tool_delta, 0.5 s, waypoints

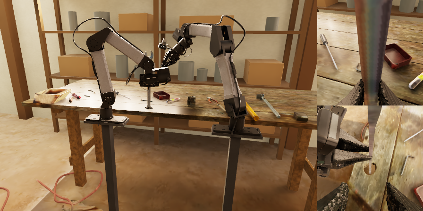R 27 187 1265, -70 71 -4, -5 1 100, 43. L -54 274 1254, -7 27 96, 100 2 6, 18. Camera 435, 0 32 95, 100 0 0

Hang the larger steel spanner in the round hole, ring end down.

R500500500500500500499 L428498521500500500482
